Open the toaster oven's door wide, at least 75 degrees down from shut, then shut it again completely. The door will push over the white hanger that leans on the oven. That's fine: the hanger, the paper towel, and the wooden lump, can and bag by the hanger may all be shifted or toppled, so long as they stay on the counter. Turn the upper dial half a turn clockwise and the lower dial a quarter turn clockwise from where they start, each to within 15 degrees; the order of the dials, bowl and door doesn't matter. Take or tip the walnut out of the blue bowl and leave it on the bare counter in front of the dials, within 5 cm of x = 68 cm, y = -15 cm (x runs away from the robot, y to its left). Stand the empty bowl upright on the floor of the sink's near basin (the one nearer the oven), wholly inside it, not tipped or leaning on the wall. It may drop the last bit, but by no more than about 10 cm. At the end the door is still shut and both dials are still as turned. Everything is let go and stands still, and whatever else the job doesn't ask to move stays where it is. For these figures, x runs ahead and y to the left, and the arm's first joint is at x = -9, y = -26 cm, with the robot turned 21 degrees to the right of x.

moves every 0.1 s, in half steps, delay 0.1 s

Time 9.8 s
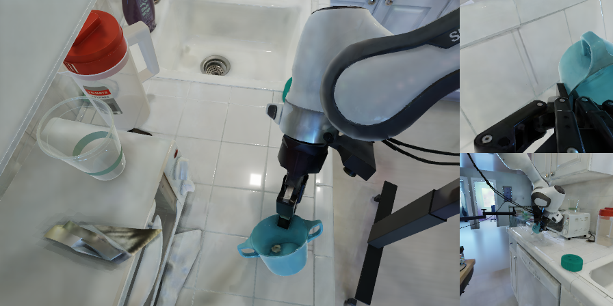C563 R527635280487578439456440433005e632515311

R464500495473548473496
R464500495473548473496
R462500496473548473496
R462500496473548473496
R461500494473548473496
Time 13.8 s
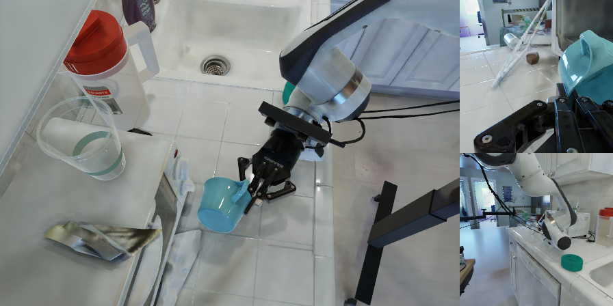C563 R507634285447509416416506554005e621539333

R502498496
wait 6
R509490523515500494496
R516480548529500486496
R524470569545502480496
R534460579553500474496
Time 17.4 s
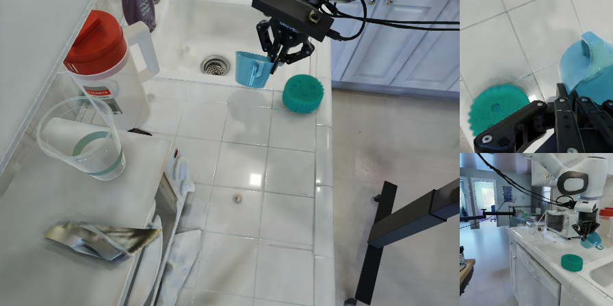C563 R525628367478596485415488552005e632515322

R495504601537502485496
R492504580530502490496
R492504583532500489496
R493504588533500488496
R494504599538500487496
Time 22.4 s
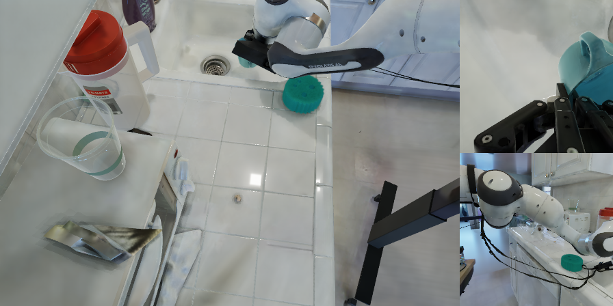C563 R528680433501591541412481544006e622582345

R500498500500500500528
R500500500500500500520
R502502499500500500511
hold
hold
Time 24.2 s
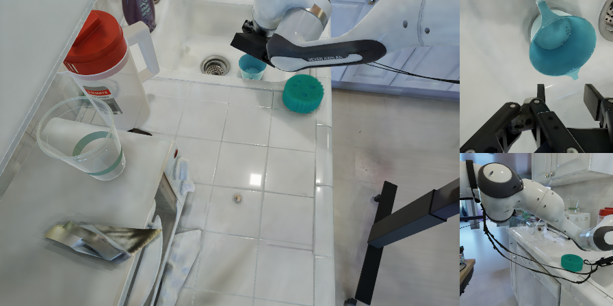C563 R526672433501591542413480544050e620575343

R531352492496498498517
R542358489495500496532
R545362487495500496523
R539402486495500496515
R534442485495498496506
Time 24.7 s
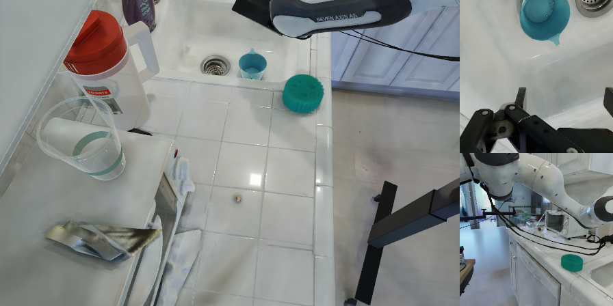C563 R528646434500590543413479544085e618555335

R529474489494498495500
R524490495495498496500
R517492500
R511488502
R506484501
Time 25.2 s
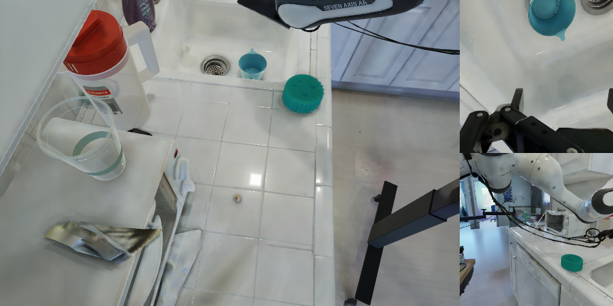C563 R531642432502591542412481545088e618549333

R502484499
R500490497
R499498496
R499502496
R499506498
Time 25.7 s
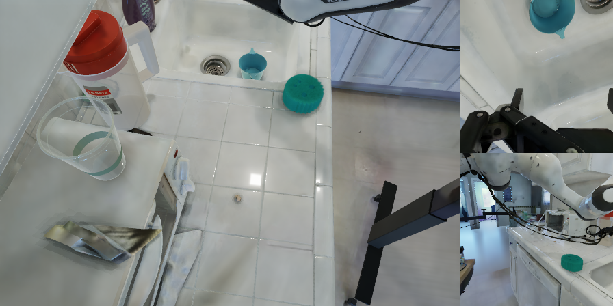C563 R532640432501591541412482544088e619546332

R498504501
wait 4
R498502504
R497502502
R497502502e498506501
R498502501502496496500e498506501
R497500500502492493500e499506498
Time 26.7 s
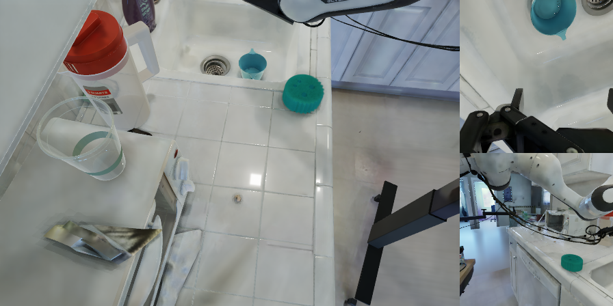C563 R532640432502591540412482544088e619546332

R498500497504486489500e498504497
R499498496507478485500e497502492
R501496494510472480500e497500490
R505494494511468474500e498496487
R507494490513462470500e498494484
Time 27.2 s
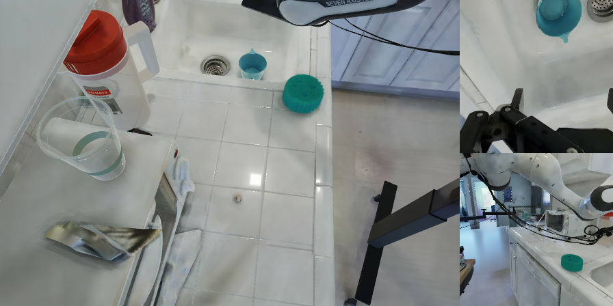C563 R532640430503591542407488534088e618547331

R509494488512458466500e499490481
R511492484513452463500e499488478
R511492482512448459500e501484477
R512490479512444456500e501480474
R512488476512440452500e503476473
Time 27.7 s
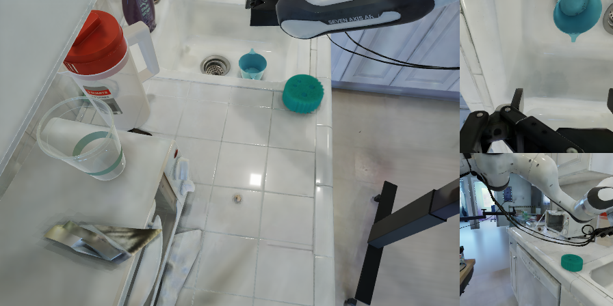C563 R532639429509586550400507505088e618547328

R511486472511436447500e503472470
R511482467508432444500e505468469
R510480463508430440500e506464468
R509474458508428437500e508460467
R507472455509426434500e509456466
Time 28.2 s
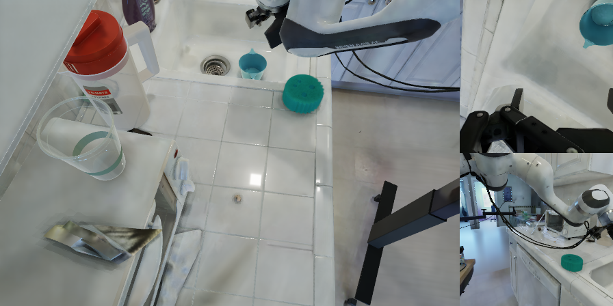C563 R533637426514577562415542467088e617546323

R504470452508424430500e510454463
R500470450507422425500e511454464
R498468447509420421500e513454463
R495466446509420418500e513454463
R493466443513420416500e514454462
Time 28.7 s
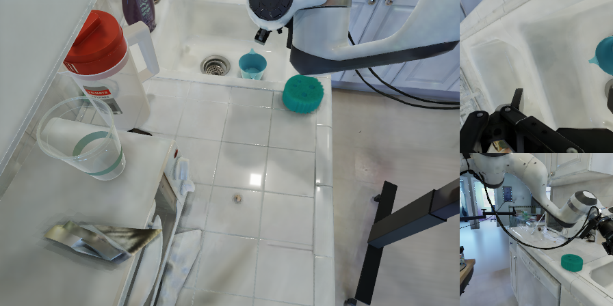C563 R531632420514565575468575442088e617543317

R488466440513420413500e515454464
R484466435513420411500e517452463
R479466431516420407500e518452464
R477466428517422405500e518452464
R474466425520422403500e521452465
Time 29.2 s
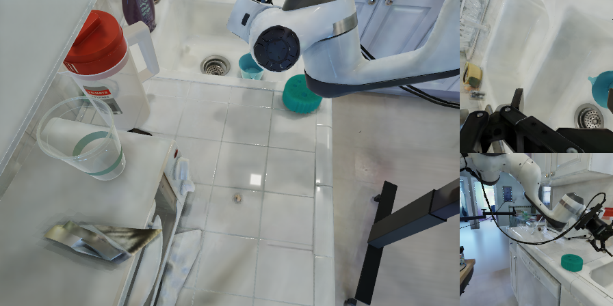C563 R526625412506548587542578454088e618540310

R471466420523424403500e521452465
R469468414525426402500e522452466
R467470408529426401500e523452468
R466472403531428400500e525452467
R465476399535430402500e526452468
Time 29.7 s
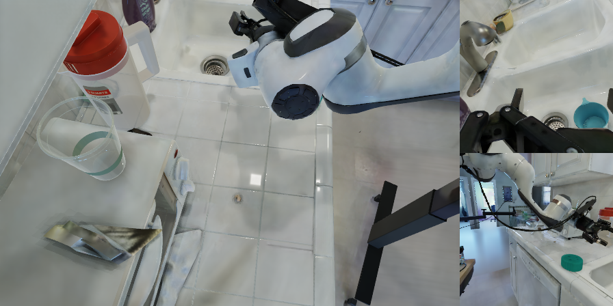C563 R516618399488531594593536499088e620536303

R464478395538432403500e527452470
R465480389540432403500e529454471
R467484385544434405500e529454471
R468486379548436407500e530454473
R470490375551438410500e529454476
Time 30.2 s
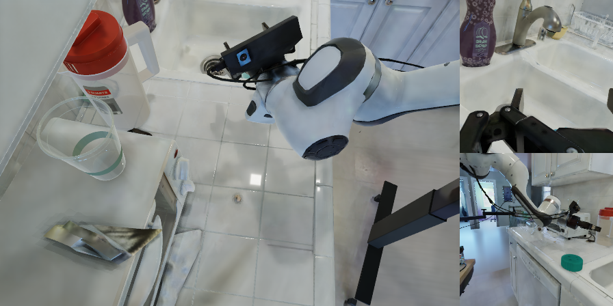C563 R506613381465517592587469539088e623533296

R473494373553440414500e531454477
R478496372555442417500e529454479
R482496371558444420500e530454480
R487498368559444424500e531456482
R491500367559446429500e531456482
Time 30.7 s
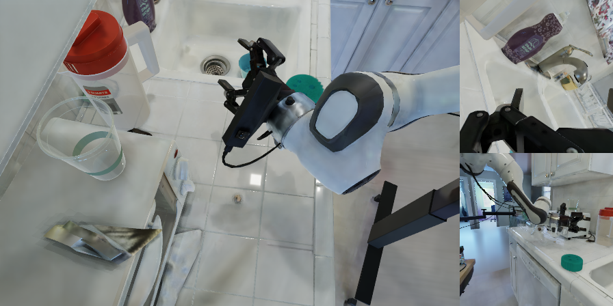C563 R498612360440509580539417539088e626530291

R497504368560448433500e531456485
R501508370561450438500e529458486
R505510372560452440500e530460487
R509510377561452445500e529460489
R513512379560454450500e528462491
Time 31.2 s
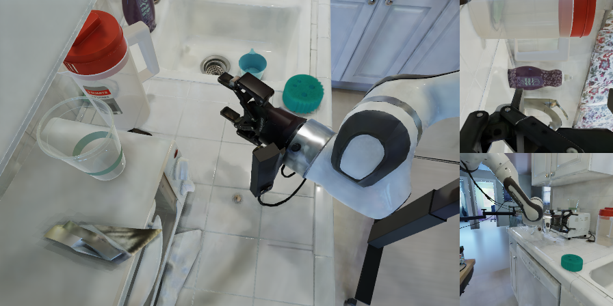C563 R493612337422506562495400503088e629527286

R518514383558456454500e528462491
R521514387555458457500e528462494
R523514393551460462500e526464495
R527514398549462466500e526464498
R528514407545464470500e524466499
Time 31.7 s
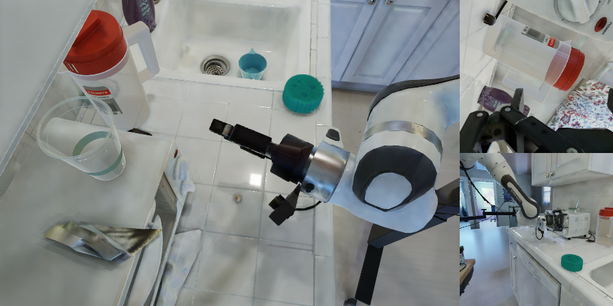C563 R492614318410506544475411461088e632524283

R531514415541468472500e523468501
R532514422537470475500e521468502
R532514429533472478500e520470503
R531514437529476481500e518472504
R531512447523480483500e518474507
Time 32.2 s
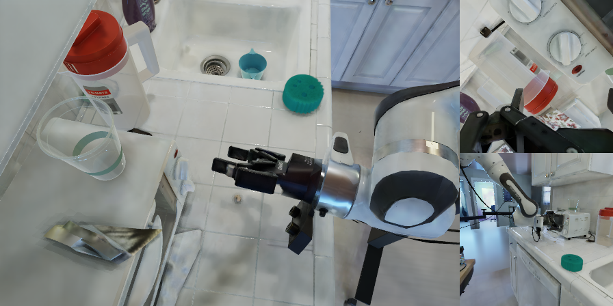C563 R494615306405507531474427437088e634523281

R528512457517484485500e516474508
R527510465510486487500e514476509
R525508474506488491500e513476510
R525508479501490492500
R524508482500492493500
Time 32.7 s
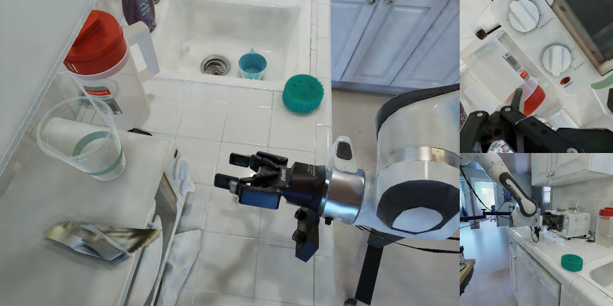C563 R494616301404508526475436427088e635522280

R525508484500494493500
R525508484500494493500
R522504486500494493500
R515502494499496496500
R507500500
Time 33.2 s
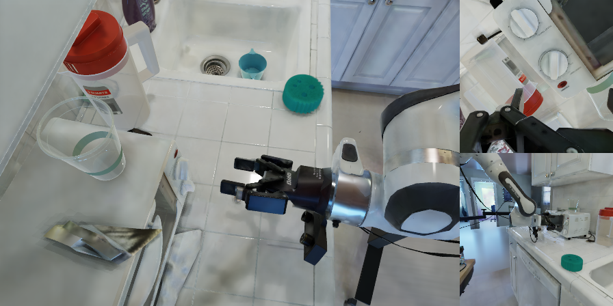C563 R497617299403510523476437426088e636520281

R502502503
R498504504
R497504502
R496504501
R496504501
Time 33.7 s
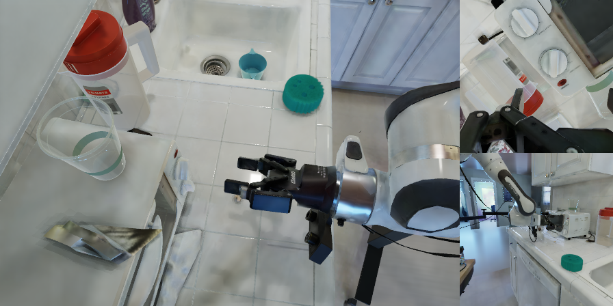C563 R498616299403511523475437427088e637519282

R494504499
R494504499
R494504499
R494504499
R494504499
R471512501499500498478
R448520504499498498478
R451520504500498500480
R443524507500498500477
R444528504500498500486
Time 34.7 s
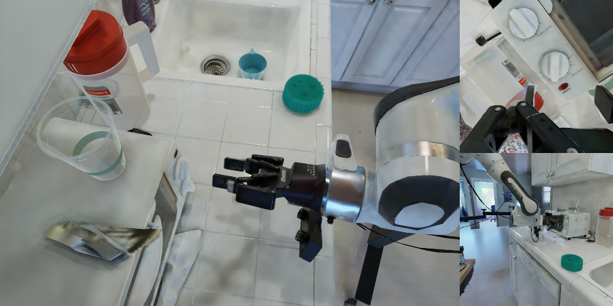C563 R494617300403511522475437427066e634522282

R450524500500498500487
R452522498500498500495
R456518498
R459516498
R468512497
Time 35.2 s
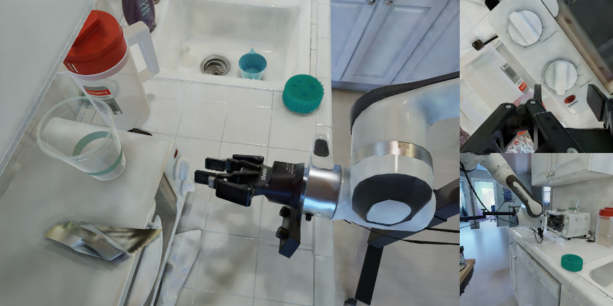C563 R486620302403511522476437426052e630528283

R473512497e487532490
R475512496e489530488
R475512496
R478510497
R479508498
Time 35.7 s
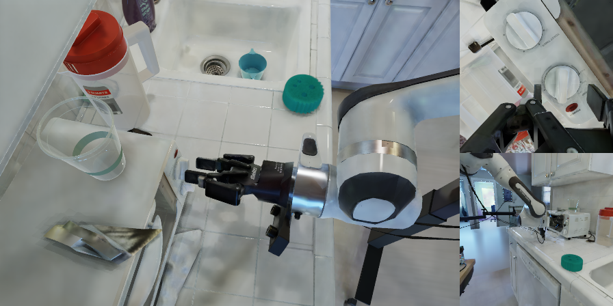C563 R482620302403511522476437426052e628531284

R483508500
R486508501
R490508500
R493508498497500500460
R495506496497500500460
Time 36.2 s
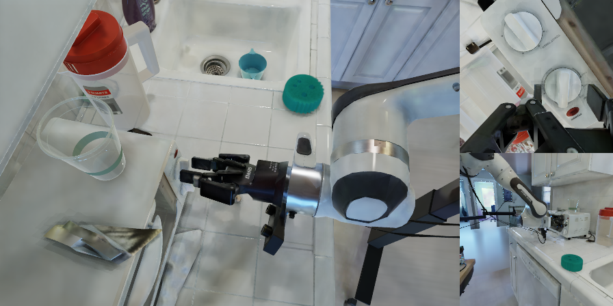C563 R481621302403511521476437426051e627533284

R495506496497500500460
R495504496497500500460
R498504497498500501470
R499502496498502501479
R502502499498502501489
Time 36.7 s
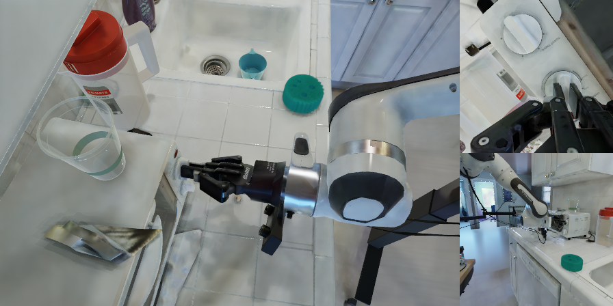C563 R480621302403512521476437426012e627533284

R502502499498502501489
R502502499500500500489
hold
hold
hold
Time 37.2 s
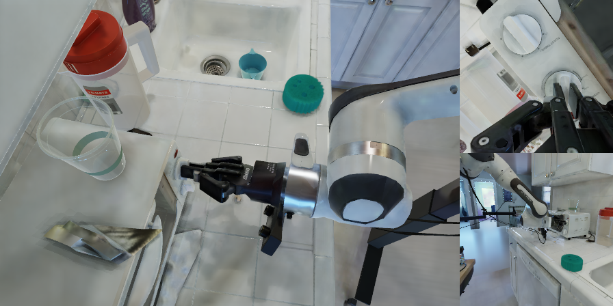C563 R480621302403512521476437426012e627534283

hold
R502502499485502503490
R503502498468504507490
R503502498438508514490
R503502498414512519490
R503502498398514523490
R503502498389514525490
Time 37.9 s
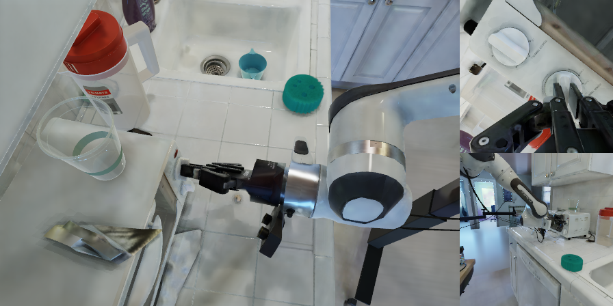C563 R479621302403512522479416450012e626533285

R503502498387514526490
R503502498386512527490
R503502498386512527490
R503502498386510527490e495488544
R503502498386510527490e495488541
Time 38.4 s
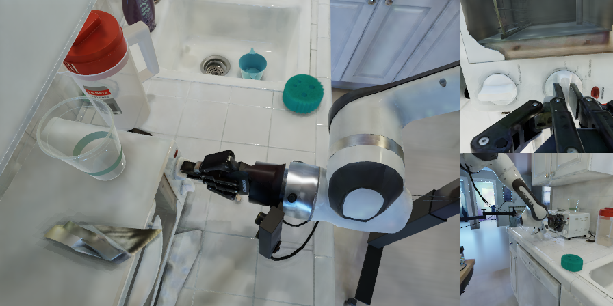C563 R479620302404512524493402521012e625531292

R503502498386510527490
R503502498386510527490
R503502498386510527490
R503502498386510527490
R503502498386512527490
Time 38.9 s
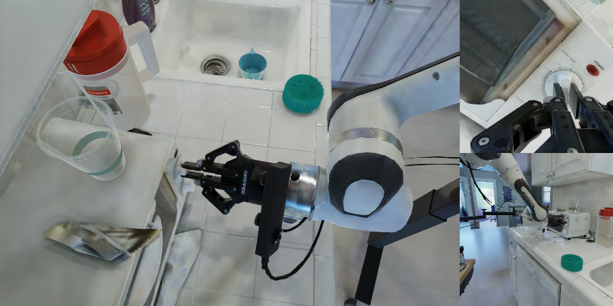C563 R479620302404513524512442580012e624530298

R503502498387512529490
R503502498387512529490e497496537
R503502498385512530490e498496534
R505502496385510530490
R506502498385510530490
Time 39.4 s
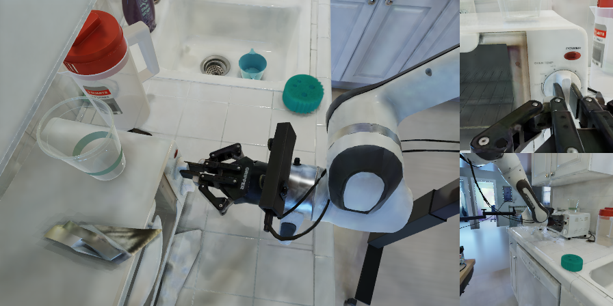C563 R479619302404513524526513596012e623529304

R506502498385510530490
R506502498418508521490
R506502498452504513490e500498517
R506502498479500508490
R506502498489498506490
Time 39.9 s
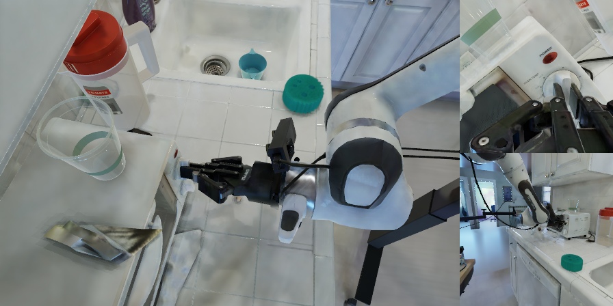C563 R479619303404514524527563573012e623529309

R506502498494498505490
R506502498
R506502498
R506502498
R506502498
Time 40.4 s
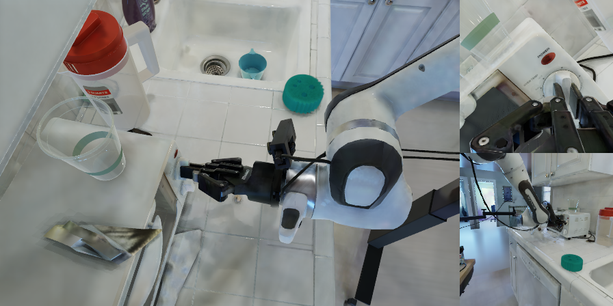C563 R479619303403513523526566571012e623530309

R506502498
R506502498
R506502498
R506502498
R506502498
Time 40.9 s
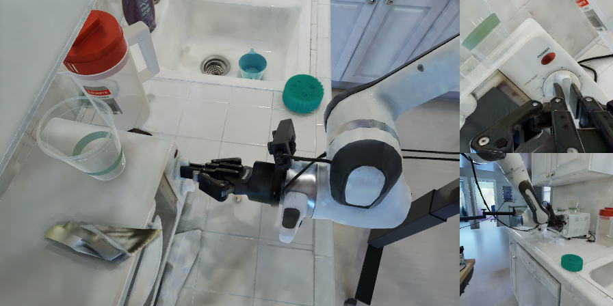C563 R479619303403512522525566571012e623530310

R506502498
R508502497502500499540
R510500497502500499540
R530496493502500499540
R535474494501500502530
R541464495508500501521
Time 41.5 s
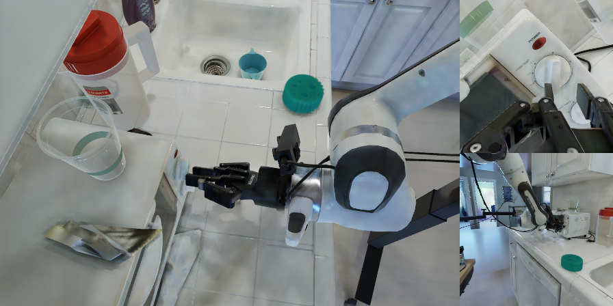C563 R483624302404515522526566571035e623529309

R546460496516498498512e533444471
R534470499530496493500e527458465
R517480503540494490500
R502490506546494488500
R492498509549494486500
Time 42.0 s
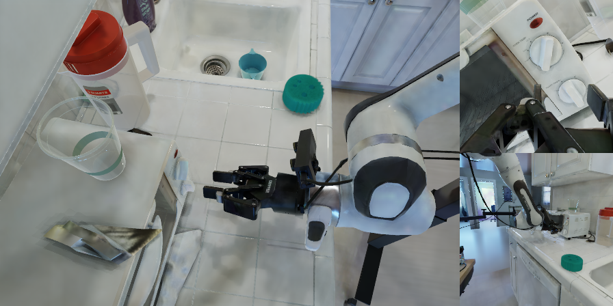C563 R490627299404517520526555579052e625526306

R486506511550494483500
R482512509550494480500
R478516507550494480500
R471518504550494480500e492528459
R467518502550494483500e491534457
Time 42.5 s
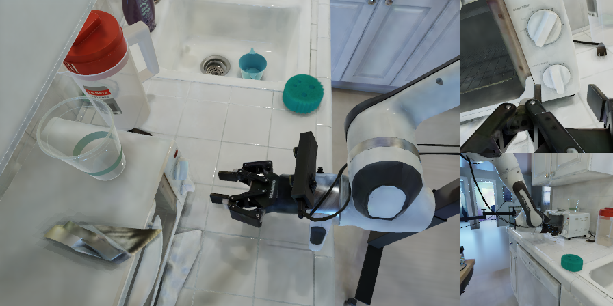C563 R492634300405523520525526593052e624527304

R464518499550492483500
R453504497536496488500
R444490502521498495500
R436478505512500499500
R435474506507502500500
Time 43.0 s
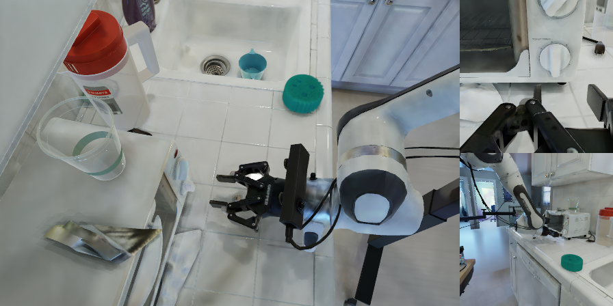C563 R491640300406527520522503597052e623532299

R442474506506502501500
R445476503
R449478505
R449478505
R452478506e493524488
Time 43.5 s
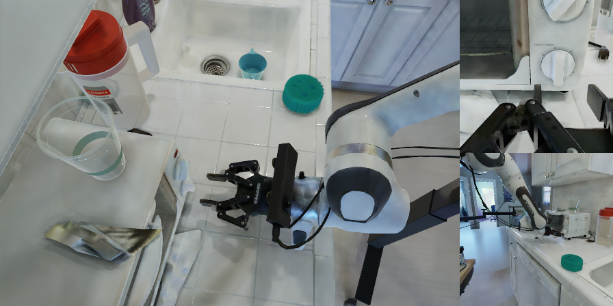C563 R486641301406527520522502598052e621536300

R456476505e495522486
R457474502
R462472496
R464472492
R468470491503502500460
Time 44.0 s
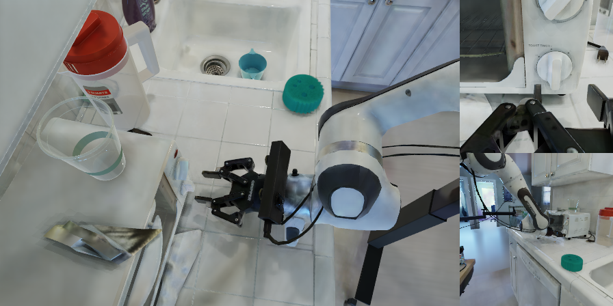C563 R484642303406527521522502597052e620538299

R470470493503502500460
R470470493503502500460
R470468493504502502461
R474472492502500503470
R482480493501500502479
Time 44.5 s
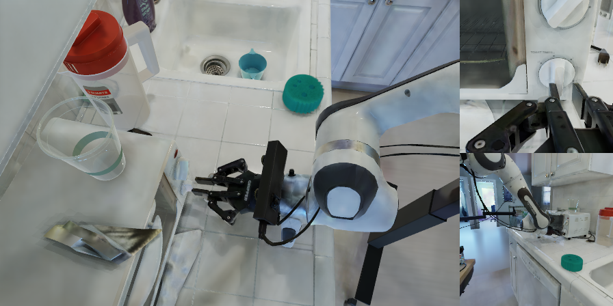C563 R482640302406527522523501597016e620539299

R490490503501500502489
R490492503501500502490
R490492503501500502490
R490492503500500503490
R490492503
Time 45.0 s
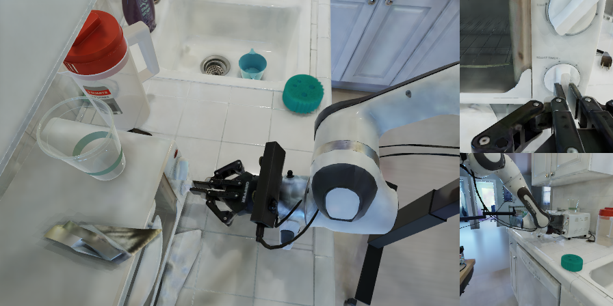C563 R481639301406528522523501597011e620539298

R490492503
R490492503
R490492503
R491492504485504506490
R492492503470508510490
R492492503440518517490
R492492503417524522490
R492492503400528526490
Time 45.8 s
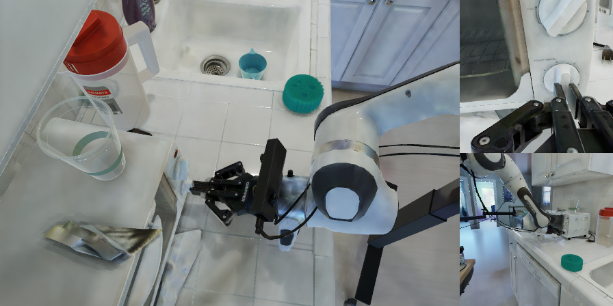C563 R481639301407528522527517595011e620539299

R492492506394530528490
R493492508393530530490
R493492508391530531490
R500500500500500500490
R500500500500500500490
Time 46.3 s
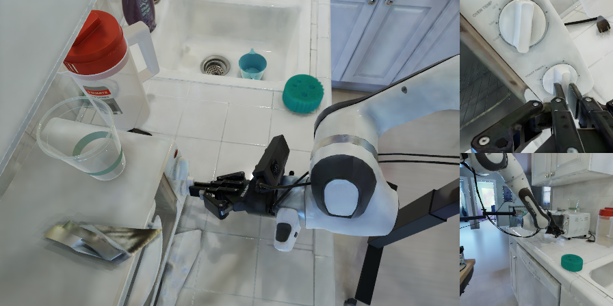C563 R481639301407530522536556575011e620538303

hold
hold
hold
hold
hold
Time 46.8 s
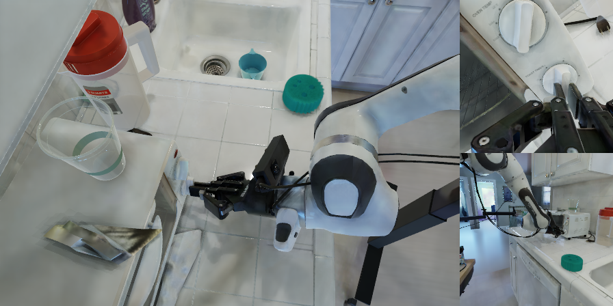C563 R481639301407530522536555576011e620538304

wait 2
R502500499
R503500500
R503500500473508507490
R503500500447516512490
R503500500424524519490
R503500500414526521490
R503500500409528522490
R504502502409528525490
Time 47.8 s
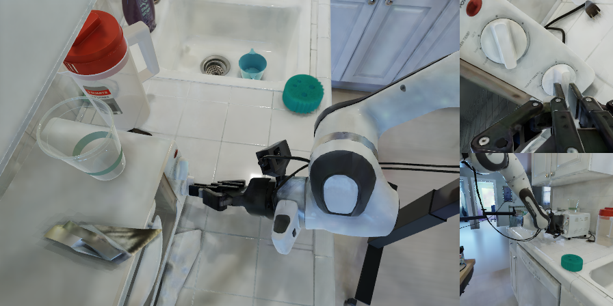C563 R481639301408531522538579548012e619538307

R504502502407528526490
R504504502407528526490
R505504504434520521490e498502524
R505506504461512514490e500502513
R505506504480506510490
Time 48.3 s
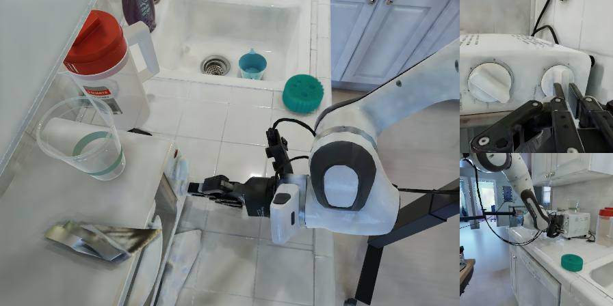C563 R481639301408532522532595498012e619538313

R505506504490504507490
R505506504493502508490
R505506504495502506490
R505506504495502506490
R505506504496502505490
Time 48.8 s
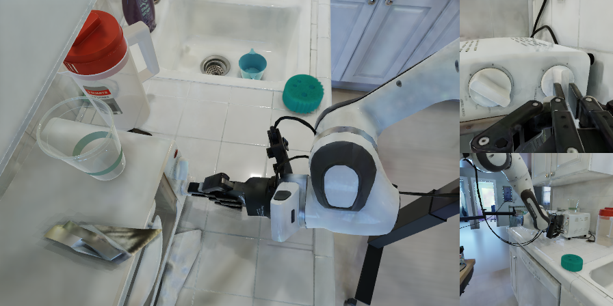C563 R481639301408532522531595493012e619538313

R505506504496502505490
R505508504496502505490
R505508504496502505490
R505506504496502505490
R505506504496502505490
R506500501496502505540
R506494498496502505540
R524486495496502505540
R542476489496500505532
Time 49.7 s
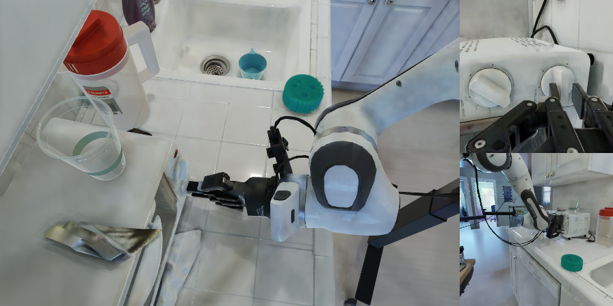C563 R481639301408532522531595492025e619537312

R559448466499496508527
R574418443501490512518
R560396406498486511509
R545386382497482510500e549410462
R528388370496482508500e542426459
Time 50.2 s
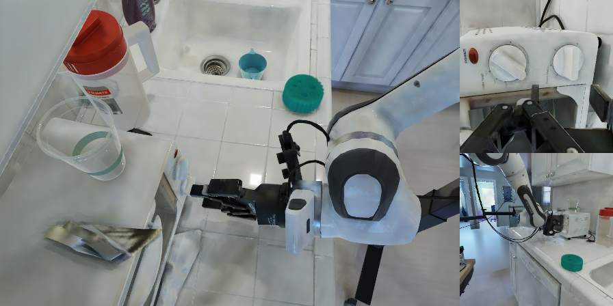C563 R485631293406529519529596493057e622532310

R519398367496484505500
R513420386494486502500
R506434404497488500500
R498444417497488500500
R498462444499490498500
